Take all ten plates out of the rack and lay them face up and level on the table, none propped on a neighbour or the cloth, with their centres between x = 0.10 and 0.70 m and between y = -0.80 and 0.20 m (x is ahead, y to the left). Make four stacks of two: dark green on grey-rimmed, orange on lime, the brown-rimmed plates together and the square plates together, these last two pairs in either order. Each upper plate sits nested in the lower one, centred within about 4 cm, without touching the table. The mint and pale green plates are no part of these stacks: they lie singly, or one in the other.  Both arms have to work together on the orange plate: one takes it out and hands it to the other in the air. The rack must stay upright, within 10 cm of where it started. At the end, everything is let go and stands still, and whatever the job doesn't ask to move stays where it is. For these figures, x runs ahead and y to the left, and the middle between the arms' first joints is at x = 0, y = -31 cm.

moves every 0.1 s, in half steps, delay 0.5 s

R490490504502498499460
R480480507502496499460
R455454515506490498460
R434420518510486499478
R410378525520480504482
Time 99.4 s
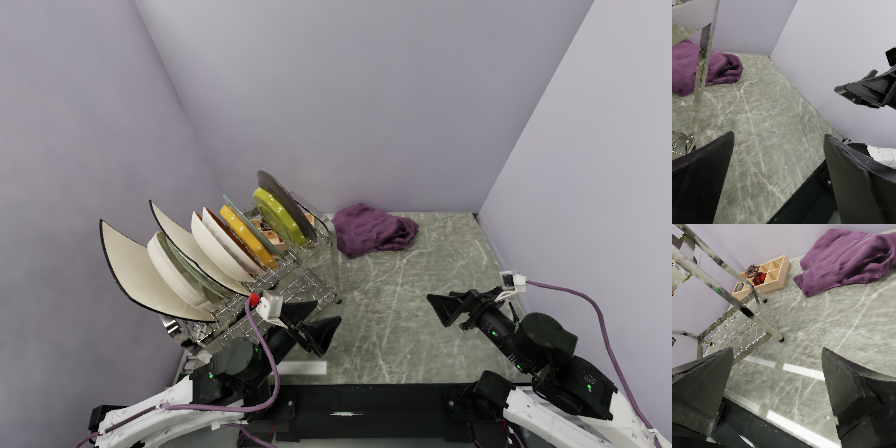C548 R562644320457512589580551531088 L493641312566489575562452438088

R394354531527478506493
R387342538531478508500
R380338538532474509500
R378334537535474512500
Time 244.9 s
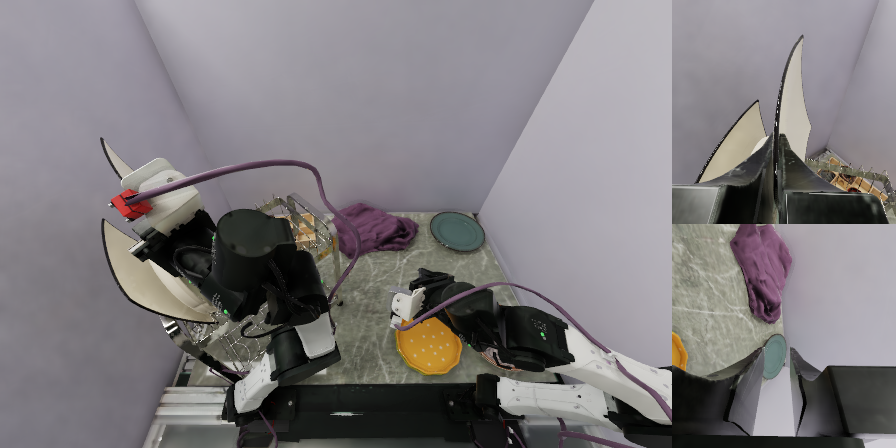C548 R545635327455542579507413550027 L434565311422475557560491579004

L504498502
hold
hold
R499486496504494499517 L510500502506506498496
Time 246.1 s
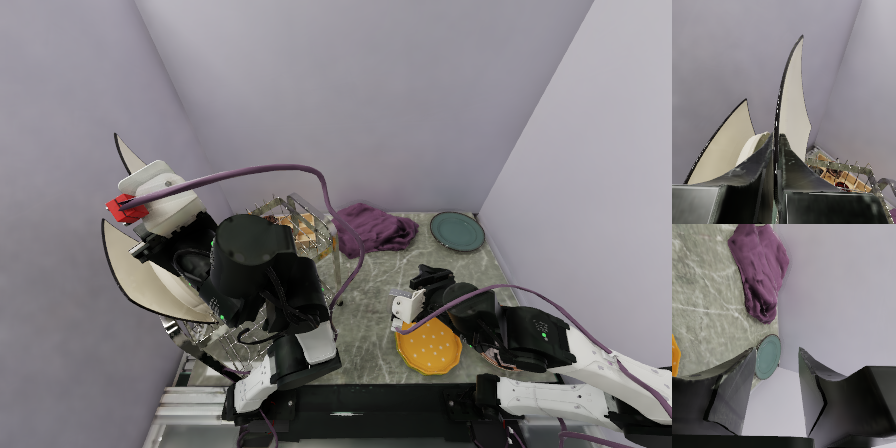C548 R545632325451540578499411545043 L438564313428475565569483570004

R461312412573430511500 L585514495553552427496
R451340429566442512500 L587514490548554424496
R444364442554452514500 L590516488545556421496
R439408466538466510500 L589514486538554425496
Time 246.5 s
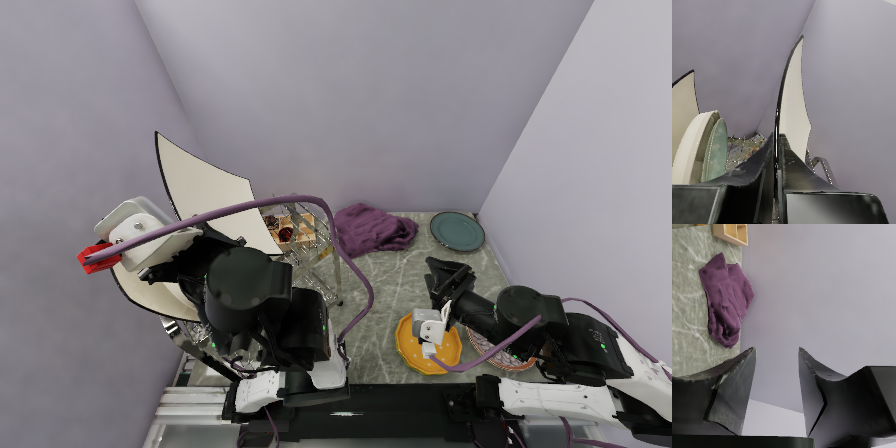C548 R543610316429521567491403521043 L449568314443475579578452541004

R440438483523476509500 L586514486532550430496
R464452489515484511500 L569510488524540442496
R491452487510488515500 L547510491518532450496
R508448482507490518500 L522508494511518461496
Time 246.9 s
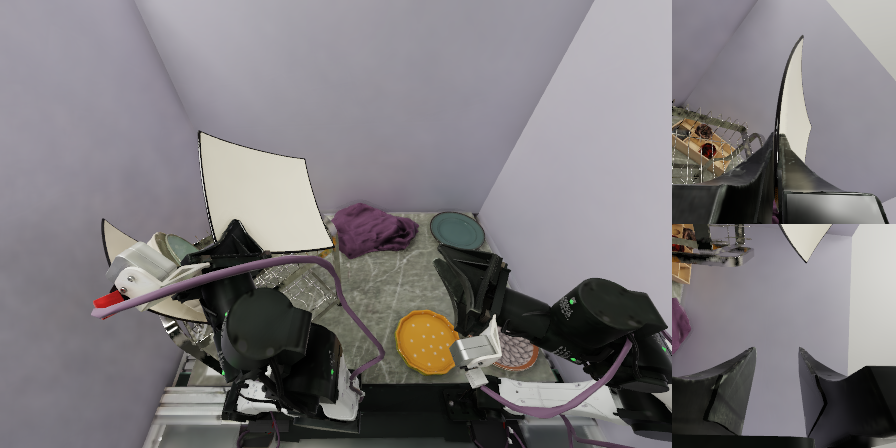C548 R539588307413501549492401489043 L462570313459473587566425508004

R514446483507492518500 L500508497508510467496
R515450484506494516500 L489508499506502471496
R514450485506494516500 L484510500505500472496
R514456488505494514500 L484512500503498473496
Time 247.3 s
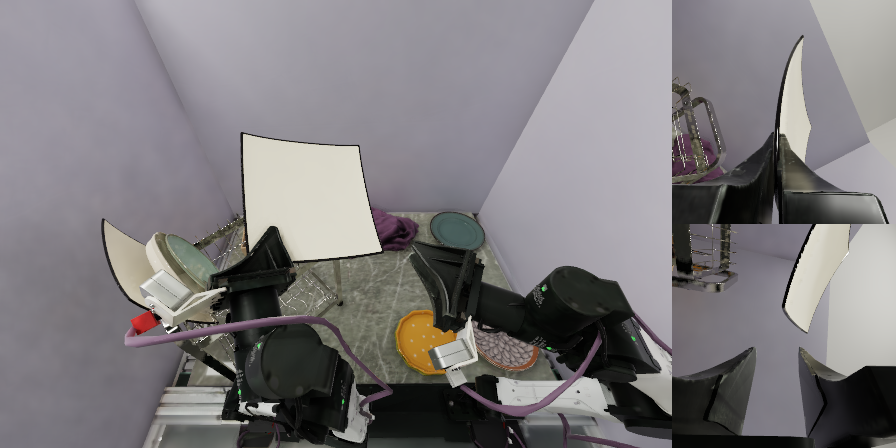C548 R528588307409503542488402482044 L476571311474470592549414486004

R509472492502496511500 L484512500502498475496
R503488495502498506500 L484512500502498477496
L483510502501496480496
R496506501 L484508500501496486496
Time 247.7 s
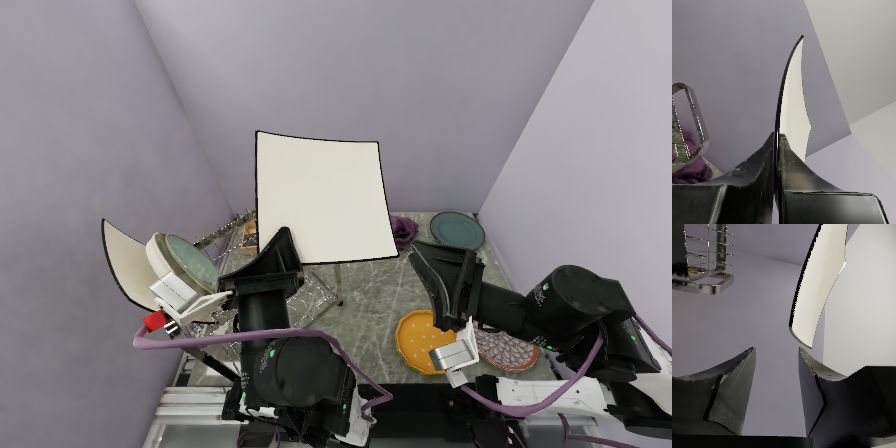C548 R529585307409500541491402480044 L478571311477469592545413482004

R494510502 L487504501501496492496
R494512502 L492500499
R494512502 L494498500
R494512502 L497496500
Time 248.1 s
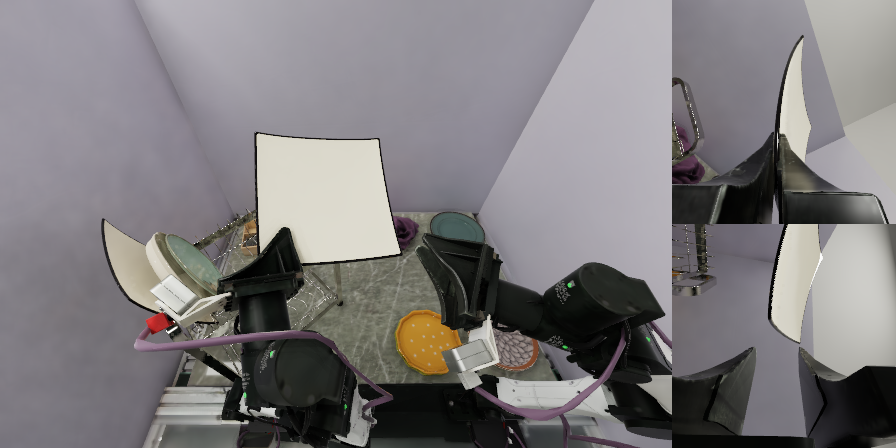C548 R531580305408493539498403478044 L477572311476470592538410481004

R494512502
R494510502
R496510501
R497506500
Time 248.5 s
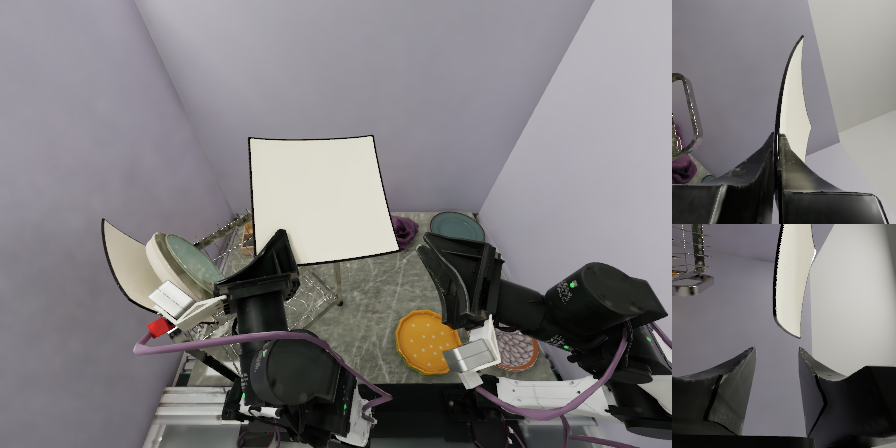C548 R531580305408493539498403477044 L476573311473471592534408481004

R498504501
hold
hold
hold
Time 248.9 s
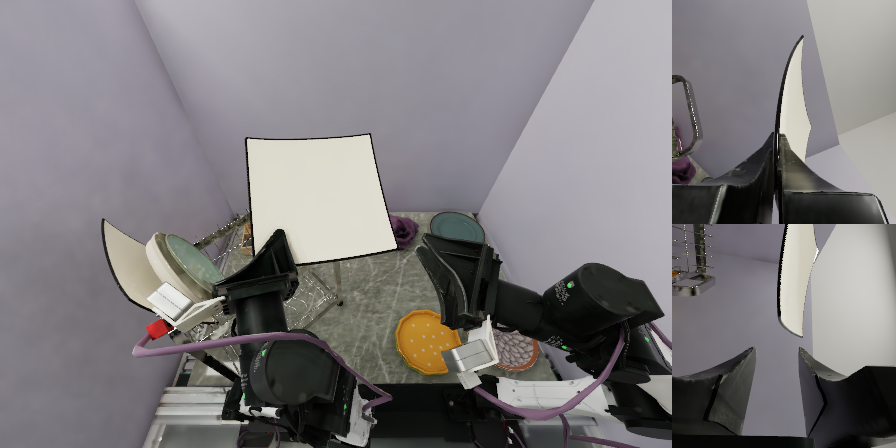C548 R531581305408493539497403478044 L475573311473471592534408481004

R493500498501504502500
R485498495503506503500
R475498495505508503500
R469492501507512505500
R469488513505512506500
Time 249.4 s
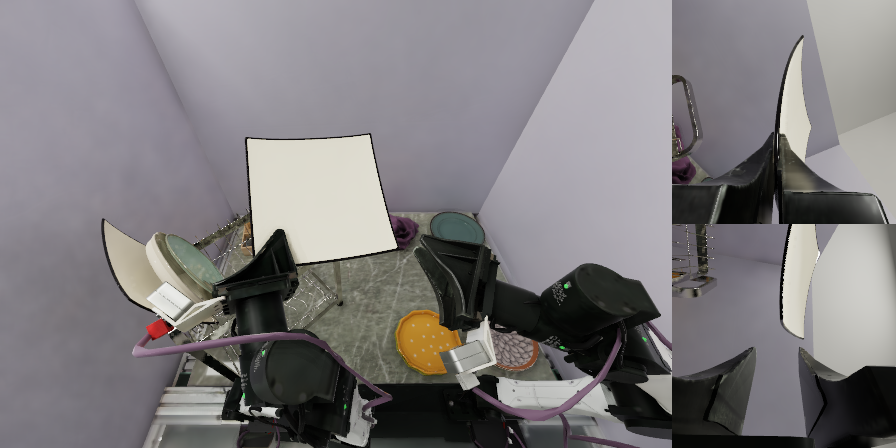C548 R530581305408494539497403478044 L476572311473471592534408481004

R469484519504510507500
R473480524502506509500
R474478522502504509500
R476474521502502509500
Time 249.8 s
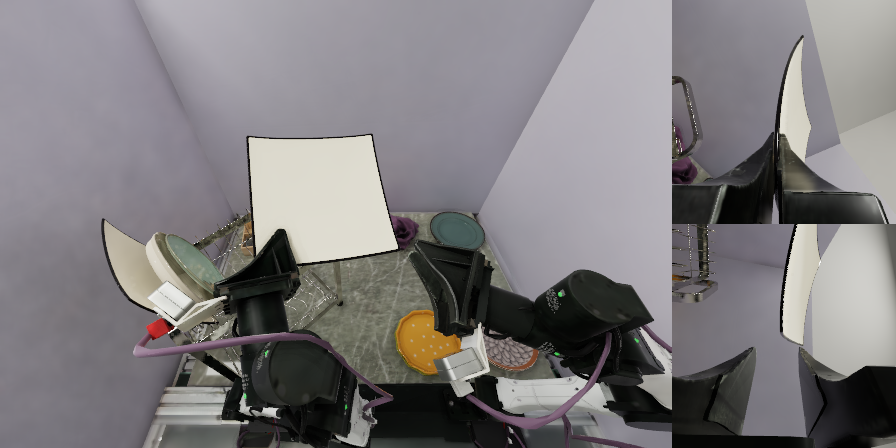C548 R526582304408494539496403476044 L476572310473470592536409481004

R476468518502500511500
R479460513502498511500
R482456510503498513500
R493458504503496513492
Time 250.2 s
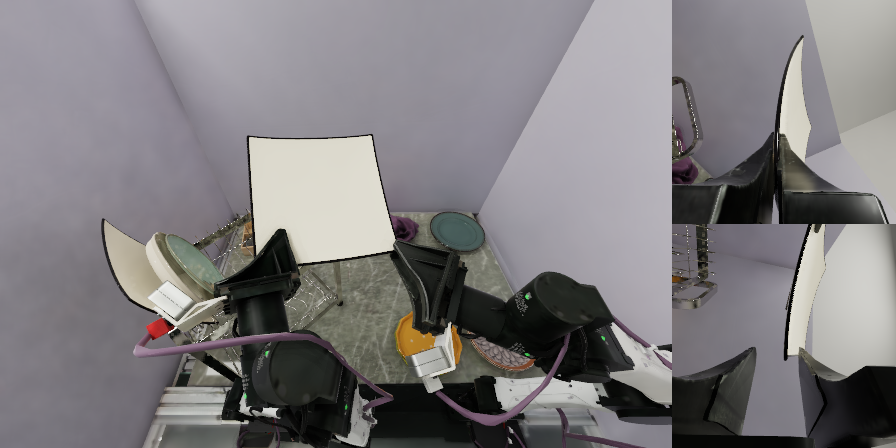C548 R519584306410496543493403476044 L476572310473470592536409481004

R502462499503496513492
R507466496502496511493
R509466495502496511500
R509466495502496511500
